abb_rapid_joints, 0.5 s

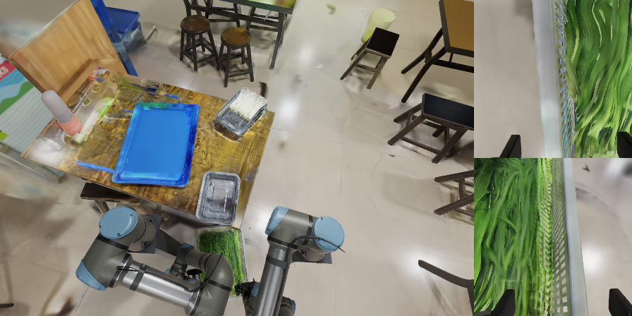R joints 76 -194 -97 -10 76 159, -159 -125 130, 57 10 -81, 17 -99 0, 87. L joints -197 -202 -105 36 89 -116, -207 166 131, 1 0 -100, 16 -99 0, 87. Camera -162 -49 1755, 47 1 -88, 5 -100 1
T_ROB_R: MoveAbsJ [75.7,-194.3,-97.4,-10.0,75.7,159.4], vmax, fine, tool0;
T_ROB_R: g_MoveTo 87.4;
T_ROB_L: MoveAbsJ [-196.6,-201.8,-105.1,36.5,88.8,-116.4], vmax, fine, tool0;
T_ROB_L: g_MoveTo 87.3;

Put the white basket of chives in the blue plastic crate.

T_ROB_R: MoveAbsJ [75.7,-195.2,-96.4,-10.2,75.8,159.4], vmax, fine, tool0;
T_ROB_L: MoveAbsJ [-196.6,-202.4,-104.1,36.1,88.7,-116.4], vmax, fine, tool0;
